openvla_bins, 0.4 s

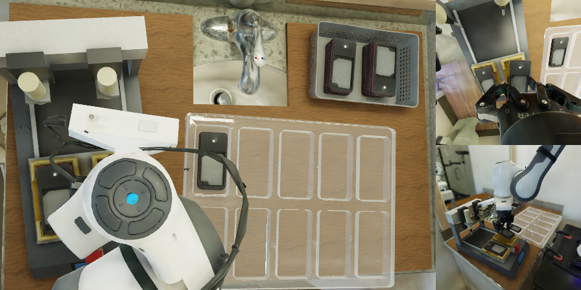R -155 70 722, -23 7 97, 96 14 22, 54. Camera 868, 23 -7 -97

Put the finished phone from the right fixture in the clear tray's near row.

143 137 126 115 133 186 41
